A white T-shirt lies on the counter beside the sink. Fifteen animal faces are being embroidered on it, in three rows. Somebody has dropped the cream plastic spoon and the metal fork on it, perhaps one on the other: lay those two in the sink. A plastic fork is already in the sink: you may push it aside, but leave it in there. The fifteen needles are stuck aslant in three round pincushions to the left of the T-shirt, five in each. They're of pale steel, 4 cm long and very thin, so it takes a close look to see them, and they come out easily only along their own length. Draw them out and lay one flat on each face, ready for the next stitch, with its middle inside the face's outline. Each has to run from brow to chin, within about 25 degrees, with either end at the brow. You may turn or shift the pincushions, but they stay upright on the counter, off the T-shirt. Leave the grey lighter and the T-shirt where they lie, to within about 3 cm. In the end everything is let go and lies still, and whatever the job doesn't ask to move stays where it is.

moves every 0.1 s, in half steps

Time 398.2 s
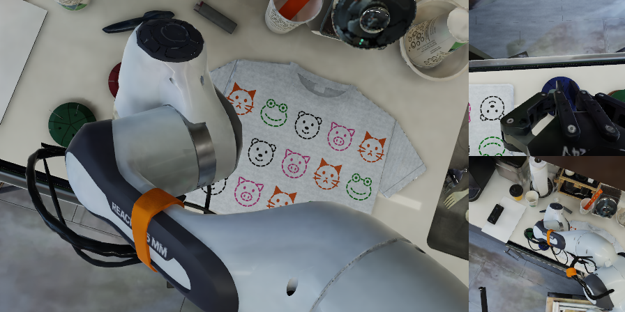C582 R485696243484589457407501538017e552563195

R495506484506504501500
R495508488506504501500
R497508490506504501500
R499506494
R498502496
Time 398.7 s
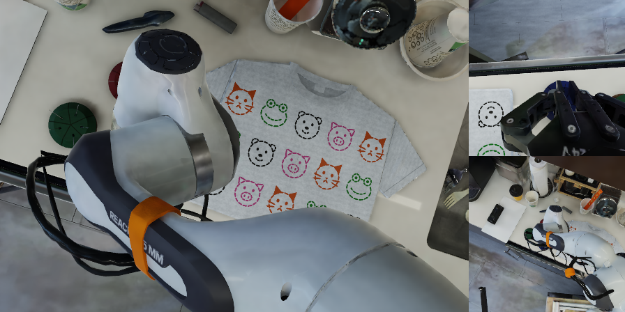C582 R484698241484589458408501539017e551563195

hold
hold
hold
R500500496504502500483
R500498496502500500483
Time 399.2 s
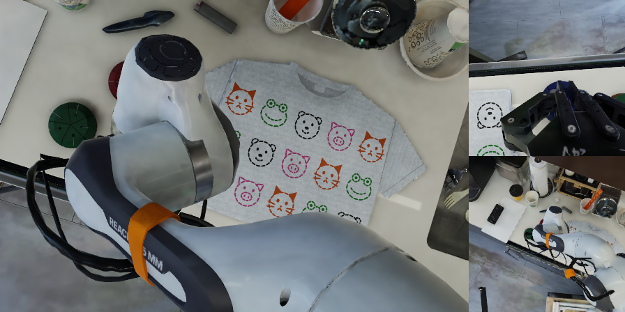C582 R484698241483590460408500539009e551562194

R502498498500500500486
hold
R500490496
R501482490
R499472484
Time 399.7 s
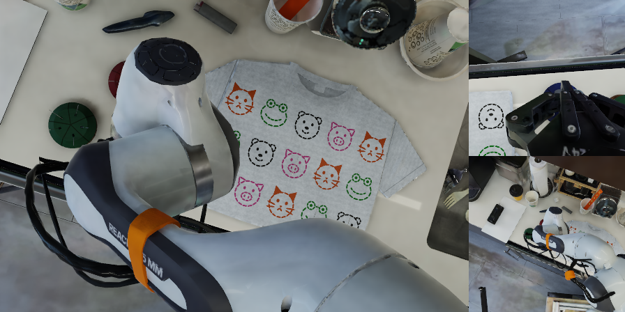C582 R484697240483590460408500540002e552561193

R500464478
R512452477502500498498
R528442478
R558452483506498497498
R584466485509498495498
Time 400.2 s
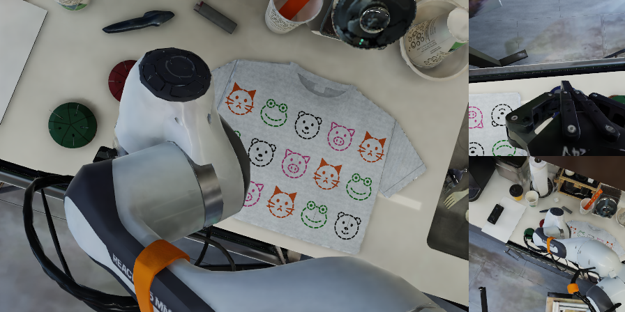C582 R487689238483591463409500540002e554555187

R600480487511496493498
R607494492515494493498
R609500496517492493498
R609504498517490493498
R609506498517488493498
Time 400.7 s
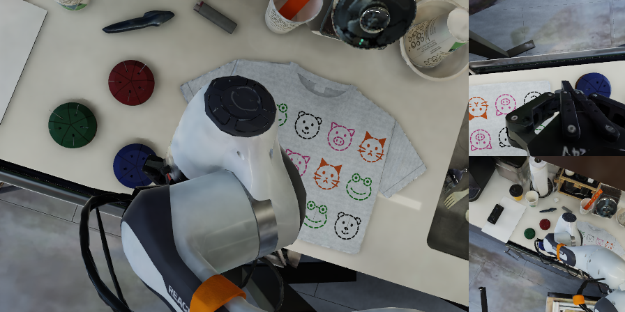C582 R505688236487595470409500542002e559548178

R609506498517488493498
R606506500517488493498
R606506500517490491498
R606506500517490491498
R604506499517488491498
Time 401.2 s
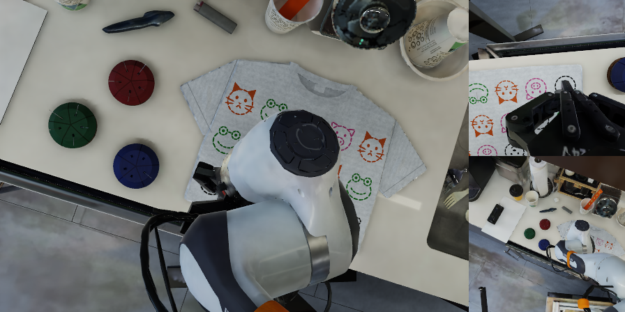C582 R524690236491598480409500541002e563544171

R604506501517488493498
R602506501517488493498
R602506501517488493498
R602506501517488493498
R602504501517488493498
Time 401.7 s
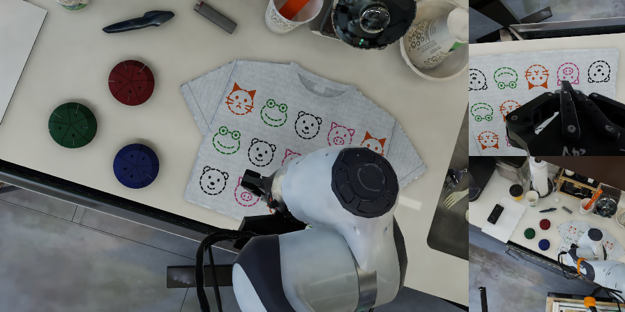C582 R543693236495599490408500539002e567542166

R602504503517488491498
R602504503517488491498
R602506503515488491498
R600506503515488493498
R600506505515488493498
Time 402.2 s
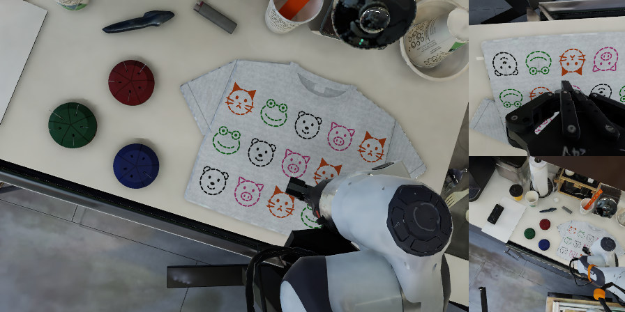C582 R559694235499600499408500538002e570541163

R602506505515488493498
R602508505515488493498
R596514505515488493498
R586518506513488493498
R574522505509488493498
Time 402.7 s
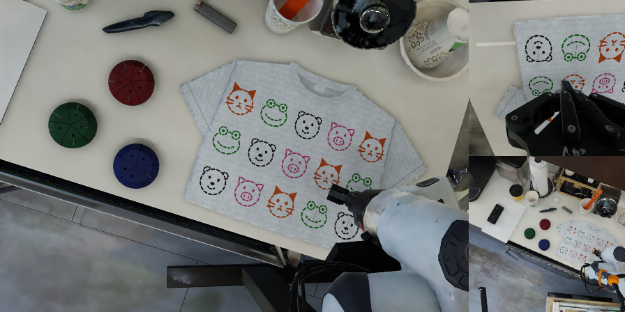C582 R578696235503599510407499537002e574541163

R562526508507490495498
R549526510504490496498
R535530511502490496498
R527532512500490496498
R521534512498490498498
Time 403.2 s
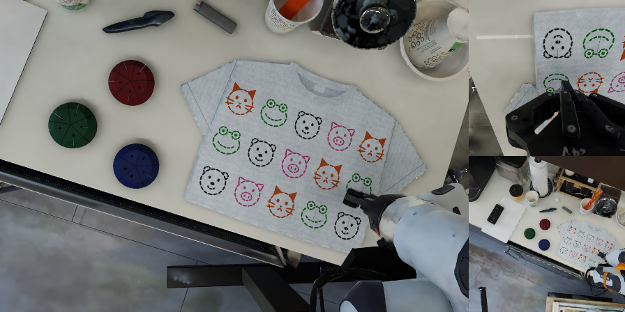C582 R586699234504599514406499535002e577542166

R515534511498494498498
R513532513498494498498
R517532516498492498498
R516532518498492498498
R514528519498492498498
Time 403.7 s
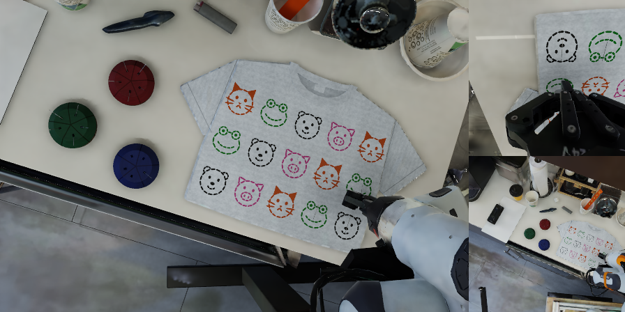C582 R586702233504599514407499536002e578543170

R514522519498492496498
R516518520498492496498
R512514519498492496498
R510512519498492498498
R508512519498492498498
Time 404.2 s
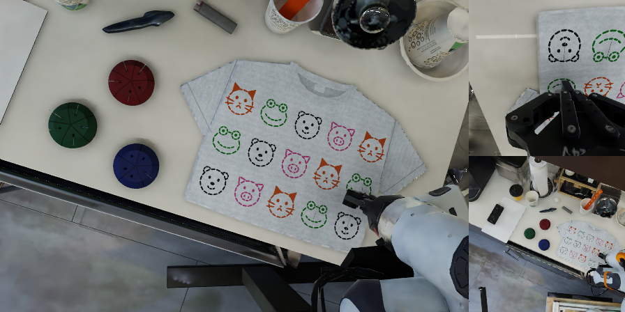C582 R587703234504599514406499535002e578544172

R509512517498494498498
R507510511
R508508505
R506504501
R504500498
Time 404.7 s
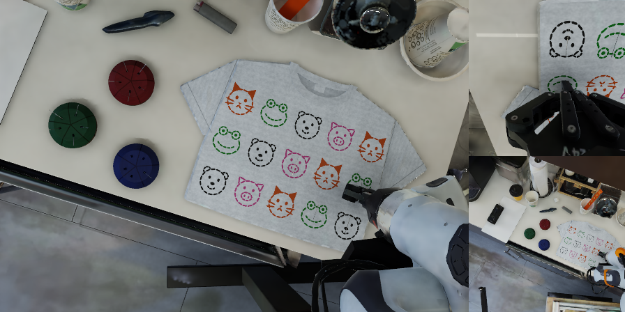C582 R588705236505599514405500533002e578546176

R502496496
R500494496
R500494496
R500494496
R500494496
R498494496
R498494498
R498496496
R496496496
R498498496
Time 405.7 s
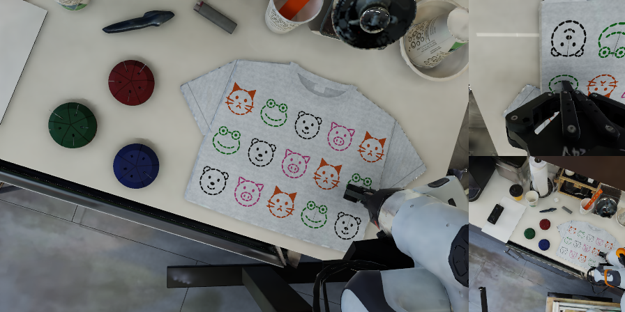C582 R588705236505599514405500533002e578546175

R498498496
hold
hold
R500502500498500500515
R500502500498500500515
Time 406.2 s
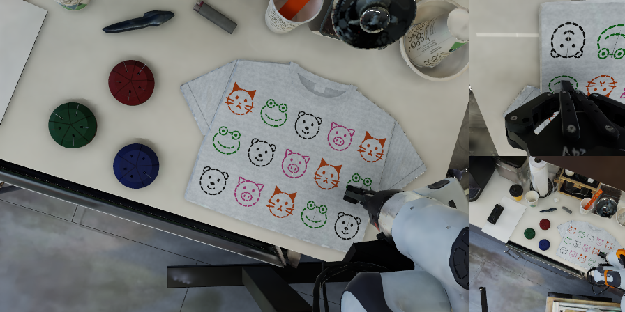C582 R588704235505599514405500533008e578545175

R500502500498500500513
hold
R494480503
R490458505500498500500
R467440509498492502500
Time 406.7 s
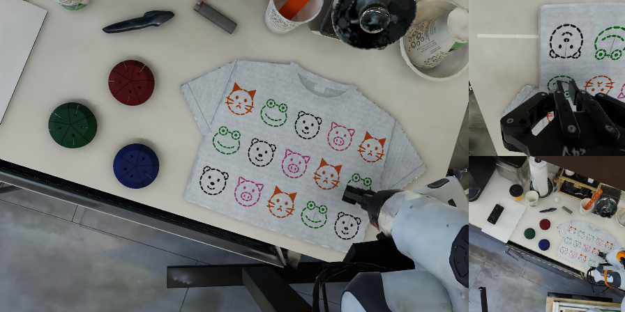C582 R587702235505599513405500531017e577544172

R447428511496486502500
R425434511492482503500
R413442512490478503500
R410452514490476503500
R404470517488472503500
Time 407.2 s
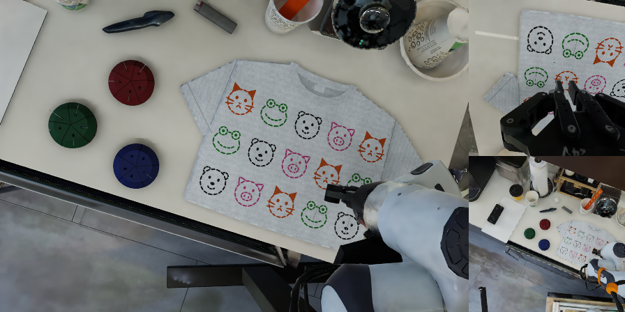C582 R574691237503600507402501518017e573540160

R400482517488470505500
R396492519486470505500
R394500521484470505500
R391504524484468503500
R391510526482468502500
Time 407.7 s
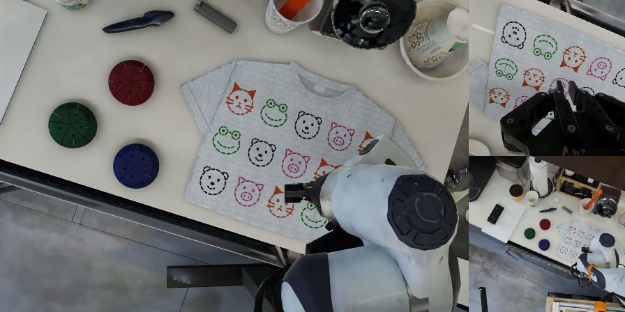C582 R559688238502600500400502499017e570540158

R389516526482468502500
R389518528480468502500
R389520528480468502500
R389520528480468500500
R387522528482468498500
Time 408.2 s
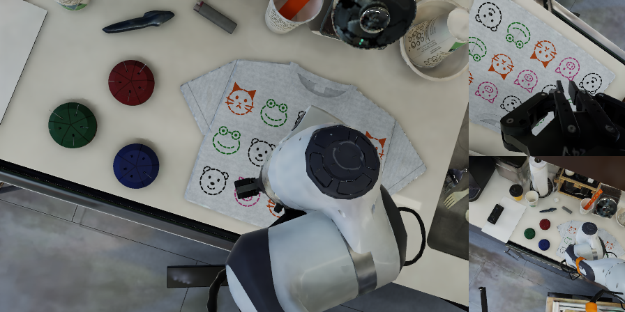C582 R539687241504599489403501475017e566542167

R389522528482466496500
R389522528482466496500
R387522528482466496500
R389524528482468494500
R387524528482466494500
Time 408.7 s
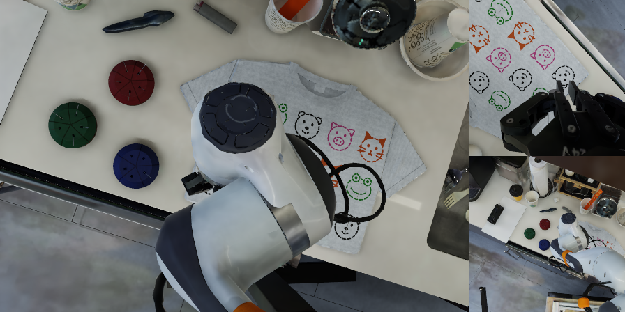C582 R521686244511598481411501455017e561547176

R385526528483466492500
R385526528483466492500
R385528528483468490500
R383528528483468490500
R387530528485468491500
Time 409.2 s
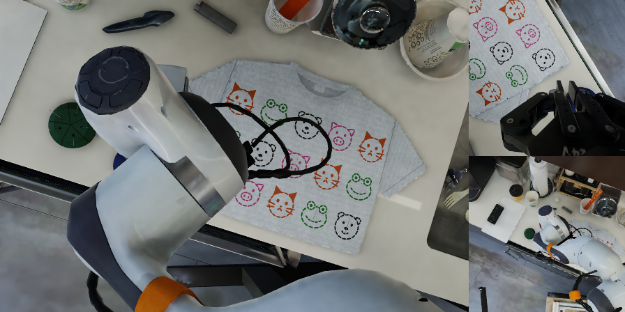C582 R503686247522594476423502436017e553555186

R411530524488476495500
R420532521488480495500
R430530518490482495500
R434528516491482493500
R437528512492484495500
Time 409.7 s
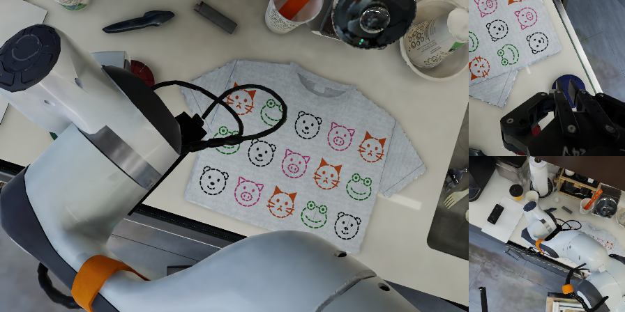C582 R493686249529592474432501426017e546563193

R441528511494486495500
R447528509494490495500
R453528508494492497500
R457528506494492497500
R461528505496492498500
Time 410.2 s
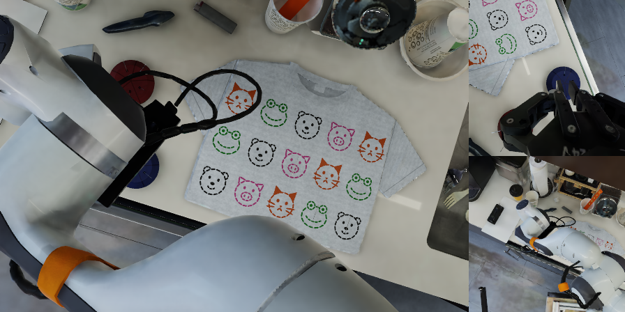C582 R487686251533591474437500423017e542568195

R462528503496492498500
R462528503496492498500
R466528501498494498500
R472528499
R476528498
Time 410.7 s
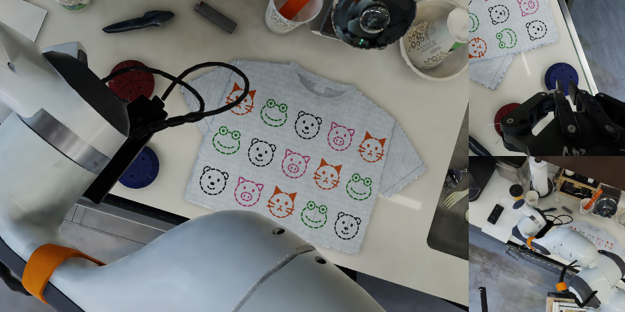C582 R485686251535590474439501421017e540570196

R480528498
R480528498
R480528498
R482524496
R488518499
